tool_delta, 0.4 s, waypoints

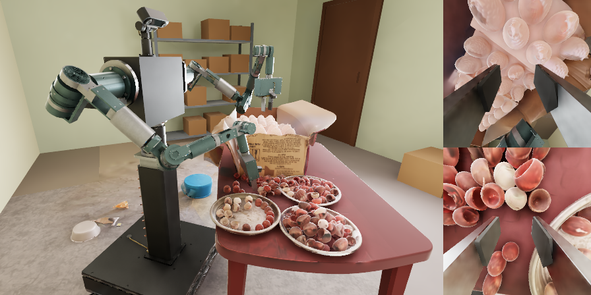R 141 532 971, 26 96 4, 17 0 -99, 38. L 238 251 1296, 0 100 0, -82 0 -57, 40. Camera 578, 0 34 94, 100 0 0

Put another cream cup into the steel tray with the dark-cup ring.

R499500523501500500499 L500500500500500500499
